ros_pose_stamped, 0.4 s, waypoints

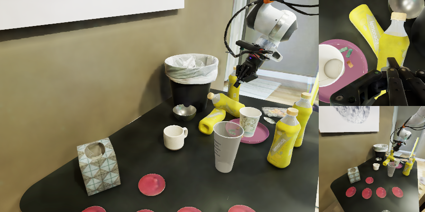R 551 -321 197, 34 43 -84, 85 -52 8, 0. Camera 219 573 564, 61 -65 -46, -75 -66 -5
pose: {position: {x: 0.5511, y: -0.3206, z: 0.1971}, orientation: {x: -0.830, y: -0.481, z: -0.263, w: 0.104}}
gripper: {position: 0.0000}

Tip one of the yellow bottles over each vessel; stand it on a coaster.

pose: {position: {x: 0.5533, y: -0.3207, z: 0.1923}, orientation: {x: -0.869, y: -0.450, z: -0.200, w: 0.046}}
gripper: {position: 0.0440}
